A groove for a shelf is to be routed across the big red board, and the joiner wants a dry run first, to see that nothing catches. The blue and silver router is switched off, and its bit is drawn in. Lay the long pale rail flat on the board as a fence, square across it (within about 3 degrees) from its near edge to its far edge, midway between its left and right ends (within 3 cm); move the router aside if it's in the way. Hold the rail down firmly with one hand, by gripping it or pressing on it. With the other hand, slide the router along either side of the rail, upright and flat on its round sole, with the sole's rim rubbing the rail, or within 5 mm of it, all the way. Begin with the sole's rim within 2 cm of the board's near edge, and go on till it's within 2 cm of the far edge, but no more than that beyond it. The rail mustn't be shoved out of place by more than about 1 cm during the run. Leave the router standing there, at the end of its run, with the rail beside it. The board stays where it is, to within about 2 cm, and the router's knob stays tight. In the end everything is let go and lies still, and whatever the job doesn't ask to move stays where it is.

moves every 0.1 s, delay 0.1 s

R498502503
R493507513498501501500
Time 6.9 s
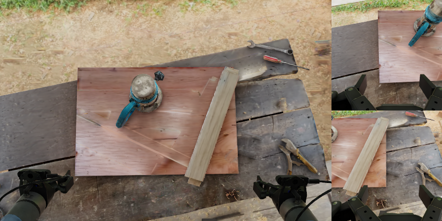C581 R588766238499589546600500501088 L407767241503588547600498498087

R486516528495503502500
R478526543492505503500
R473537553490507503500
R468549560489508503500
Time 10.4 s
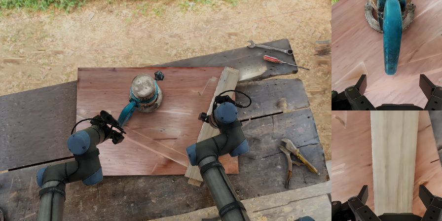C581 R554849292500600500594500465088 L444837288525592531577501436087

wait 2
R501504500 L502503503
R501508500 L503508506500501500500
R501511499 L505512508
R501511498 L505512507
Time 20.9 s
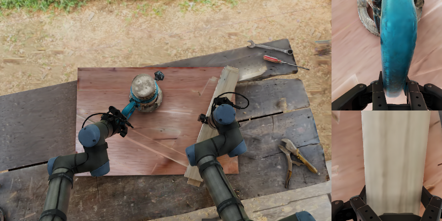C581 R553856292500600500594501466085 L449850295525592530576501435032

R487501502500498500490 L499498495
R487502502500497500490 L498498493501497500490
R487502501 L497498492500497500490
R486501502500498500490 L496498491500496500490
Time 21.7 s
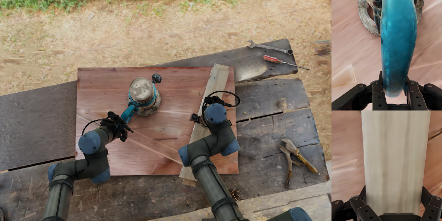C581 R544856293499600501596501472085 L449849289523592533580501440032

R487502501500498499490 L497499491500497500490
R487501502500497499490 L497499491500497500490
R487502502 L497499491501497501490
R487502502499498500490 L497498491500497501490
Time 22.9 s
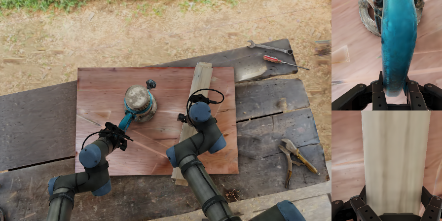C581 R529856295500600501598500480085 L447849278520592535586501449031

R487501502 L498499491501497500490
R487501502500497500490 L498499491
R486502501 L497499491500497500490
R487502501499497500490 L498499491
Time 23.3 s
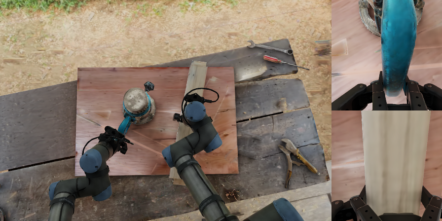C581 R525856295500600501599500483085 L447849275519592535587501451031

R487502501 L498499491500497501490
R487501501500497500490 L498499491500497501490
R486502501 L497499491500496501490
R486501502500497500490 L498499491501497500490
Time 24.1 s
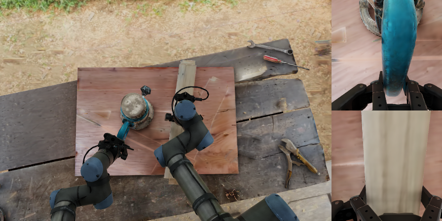C581 R515856296500600501599500489085 L447849268517592537590501457031

R486502501 L498499491500497501490
R486502501500497500490 L498499491500497501490
R487502502 L498499491500497501490
R488502501500497500490 L499499491501497500490
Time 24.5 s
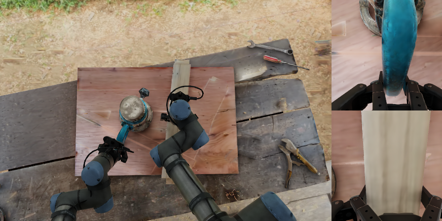C581 R511856297500600501600501491085 L447849265515592537592501460031

R488501501 L499499491501497500490
R488501501500498500490 L499499490500497500490
R488501502500498500490 L498499491500497501490
R489502501 L498499491
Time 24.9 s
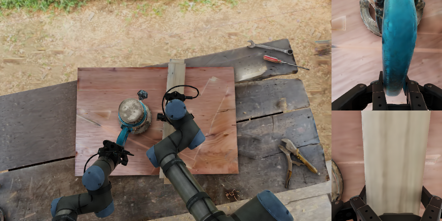C581 R507856297499600501600501494085 L447849262514592537593501463031

R489502501499498500490 L499500491500497501490
R489502501499498499490 L499499491
R489502501 L499500490500497500490
R490502501500498500490 L499499490501497500490
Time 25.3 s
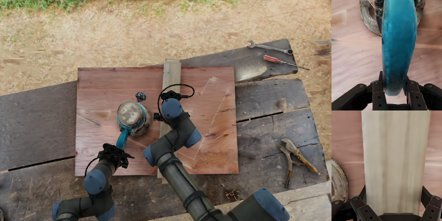C581 R503856298500600501600500496085 L447849258513592538594501466031

R490502501 L499499491501497500490
R490501501500498500490 L499499491500497500490
R490501501 L499499491500497501490
R491502501500498500490 L499500490500497501490
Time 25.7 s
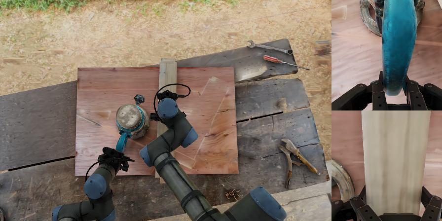C581 R500856298500600501600500498085 L447849255512592538595501469031

R491502501 L500500490500497501490
R491501501500498500490 L500500491
R492501501 L500500491500497500490
R495502500 L499500494
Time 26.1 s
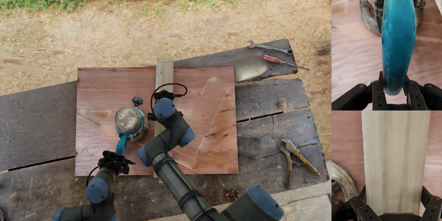C581 R497856298500600501600500500085 L447849252511592539596501471031

R496502500 L499500494
R497501500 L500500494500498501490
R497501500500499500490 L500500493
R498502500 L500500493500498500490
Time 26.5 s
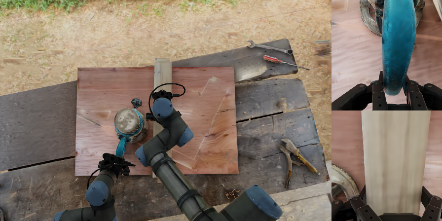C581 R496856298499600501600501501085 L448849250510592539596501474031

R497502500 L499500494500498500490
R498502500 L499500494
R498501500 L499500496
R498501500 L499500496
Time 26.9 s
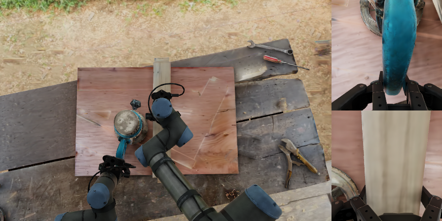C581 R495856298499600501600501501085 L448849248509592539597501475031

R498502500 L500500497500499501490
R498502500 L500500496
L500500497500498500490
R499500501500499500490 L499500496
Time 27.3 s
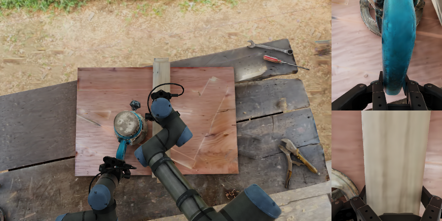C581 R495857298500600501600500501085 L448849247509592539597501476031

R499500501 L499500497
L499500496
R499500500 L499500497500499501490
R499500500 L499500496
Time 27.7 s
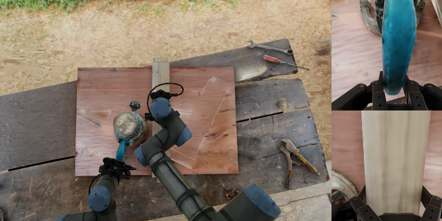C581 R494857299500600501600500502085 L448849246508592539597501477031

R498500500 L499500497
L499500497500499500490
L500500497
L500500497
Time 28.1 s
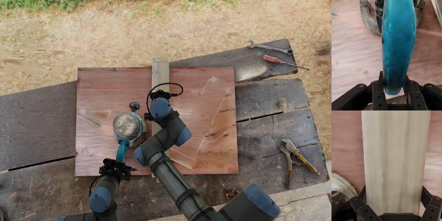C581 R494857299500600501600500502085 L448849245508592539598501478031

L499500498
hold
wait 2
R498501500 L500500497500498501490
R496502500 L501499494
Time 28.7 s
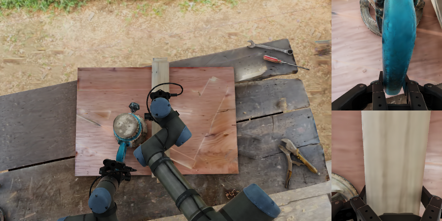C581 R494857299500600501600500502085 L448849244507592539598501479031

R496503500 L502499493500497501490
R496502500 L502499493500497500490
R496502500 L502500494
R496502500 L502500493501498500490
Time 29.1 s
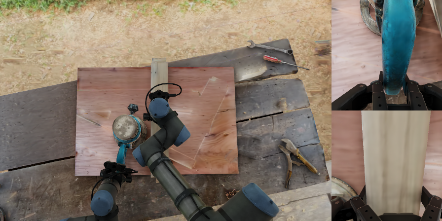C581 R492858299500600501600500502085 L449849242506592540598501482031

R497502500 L501500496
R498501501 L502499496
R497501501 L501499496500499500490
R497501501 L502499495
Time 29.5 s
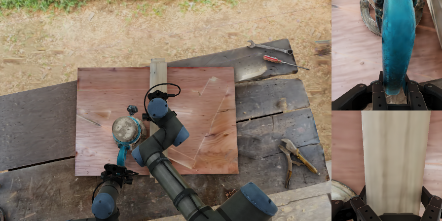C581 R491858299500600501600500502085 L450849240506591540599501483031

R497502500 L501500496500498500490
R498501500 L502500497
R498501500 L501500497
R498501500 L501500497500499501490
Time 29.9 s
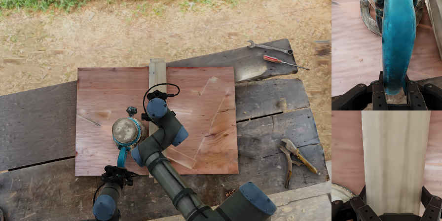C581 R491859299500600501600500502085 L450849239505591540599501485031

L501500497
R499501501 L501500497
L501500497500499500490
R500501501 L501500497
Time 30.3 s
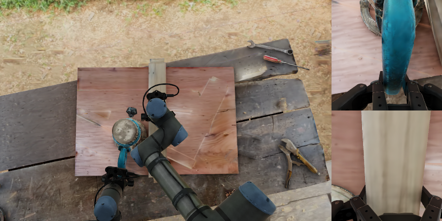C581 R490859299500600501600500502085 L451849238504591540599501486031

L501500497
hold
R501501500 L501500498
L501500498500499500490
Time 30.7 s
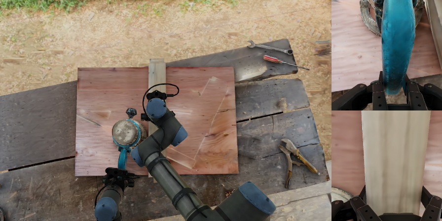C581 R490859299499600501600501502085 L451849237504591540599501486031

R501502500 L501500497
R501502500 L501500497
R500502500 L501500497
L501500498
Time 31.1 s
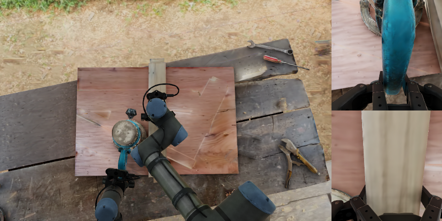C581 R490860299499600501600500502085 L451849236504591540599501487031

hold
hold
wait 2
R500500499500500500514 L500499499500499500490
L501498498
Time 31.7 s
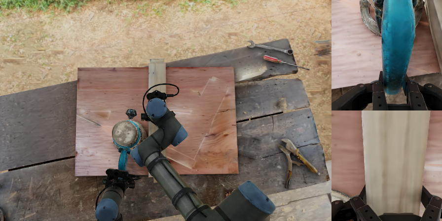C581 R490860299500600501600500502086 L452849236504592540599501488031

R500496500 L501499497
R500492500 L502499496500499500490
R500487500 L502500495500498500490
R500485500 L502500495
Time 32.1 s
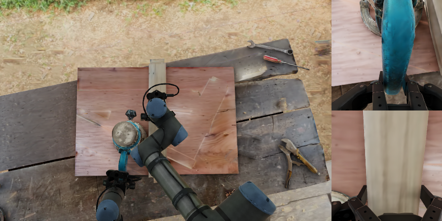C581 R490858299500600501600500502088 L452848235503592540599501489031

R500484500 L502500495
R500484500 L502500495500498500490
R500486500501496500500 L502500495
R500488500502493500500 L502500495
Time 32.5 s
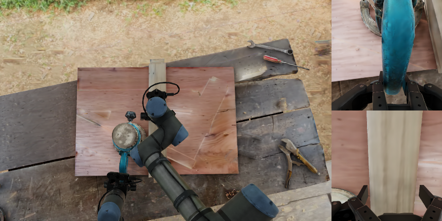C581 R490852299499600502600500504088 L453849232502592540600501491031

R500494500505487500500 L502500495501499500490
R500497500507483501500 L502500495
R500499500509480501500 L502500495500498500490
R500499500508480502500 L502499496
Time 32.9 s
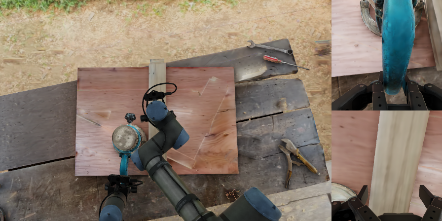C581 R490851299497600509597500522088 L454849231502591541600501492031

R500500500508481502500 L503500495
R500500500508481503500 L502499495501499500490
R500499500508481504500 L502500495
R500499500507480504500 L502499495500498500490
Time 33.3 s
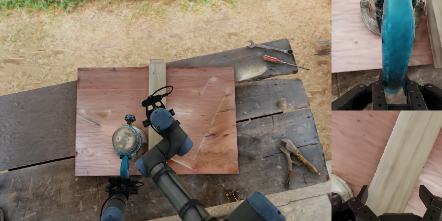C581 R490851299491598518589500545088 L455849229501591541600501494031

R500500500507480505500 L502500496
R501500500507480505500 L502500495
R500500499506481506500 L502500496
R500499500506481505500 L502499495500499500490
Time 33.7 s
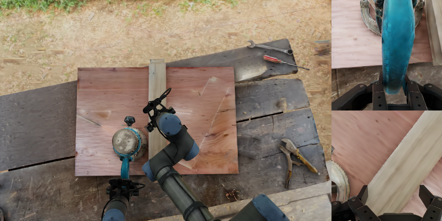C581 R490850300477595523573501569088 L455848227501591540600501495031

R500500500506481506500 L502500495
R501500500506480506500 L502500495
R501500499504480507500 L502500495500499500490
R500501499504480507500 L502500495
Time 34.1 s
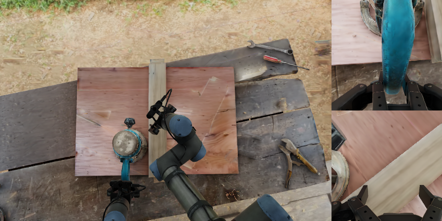C581 R490850300464590523553500585088 L456848225500591540600501496031

R500502499503481508500 L502500495500498500490
R500502499503481508500 L502500495
R501502499503481508500 L502500495
R500501499503480508500 L501500495
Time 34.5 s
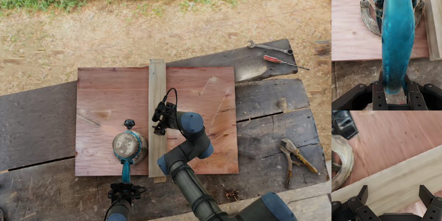C581 R489850299451586517534501594088 L457848223500591540600501498031

R500501499502480508500 L502500495
R500501499501480508500 L502500495500499500490
R500502499500483507500 L502500495
R500502499500485507500 L502500495
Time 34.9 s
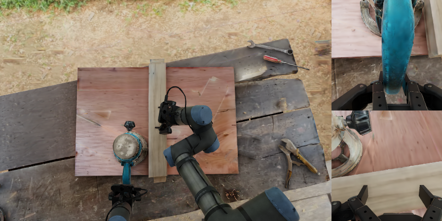C581 R489850299439579504507501600088 L458848221499591540600501499031

R500502499500489505500 L502500495500499500490
R501501500500491504500 L502500495
R500503500500496502500 L502500495
R500505500 L501500495500499500490
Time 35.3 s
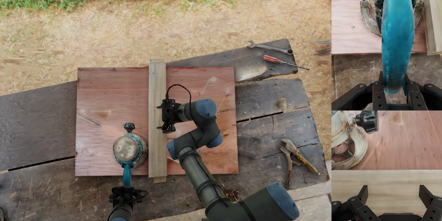C581 R489850299436577498497501600088 L458848220499591540600501500031

R500507500 L502500495
R501507499 L501501495
R501506499 L502500495
R500505499 L502500494500499500490
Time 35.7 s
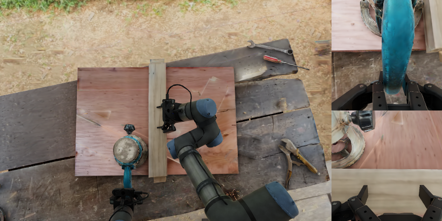C581 R489851299435576498498500600088 L459848218499591540600501500031

R500504499 L502500494
R500504499 L501500495
R501503499 L501500496
R501504499 L502500496
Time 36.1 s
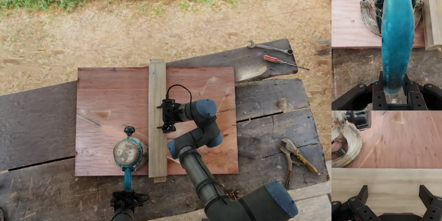C581 R489852299435576498498500600088 L459848216498591540600501501031

R501503499 L501500496
R500503499 L501500497500499500490
R500503499 L501500497
R500503499 L501500498
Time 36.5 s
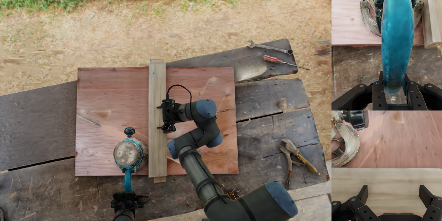C581 R489852299435576498498500600088 L460848215498591540600501502031

R500503499 L501500498
L501500498
R500502500 L501500497
L500500497
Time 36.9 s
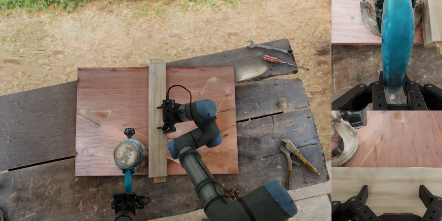C581 R489853299436576498498501600088 L460848214498591541600501502031

L500500497
L501501497
R500501500 L501501497
L501500497
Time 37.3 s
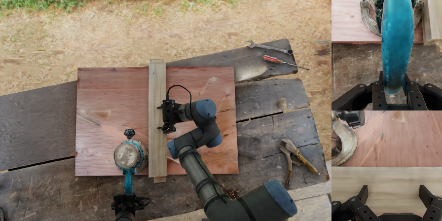C581 R489853299435576498498501600088 L460849213498591540600501502031

L501500498
hold
hold
hold
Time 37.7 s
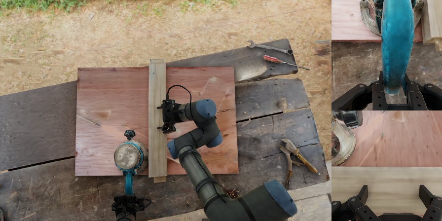C581 R489853299435576498498501600088 L461848212498591541600501502031

hold
R500501500
R500502500
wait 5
R500502500
R500502500
R501502500
R501502500
R501502500
R501502500
R501502500
R501502500
R501502500
R501502500
R501502500
R501502500
R501502500
R501502500
R501502500 L500498500
R501502500 L500497500
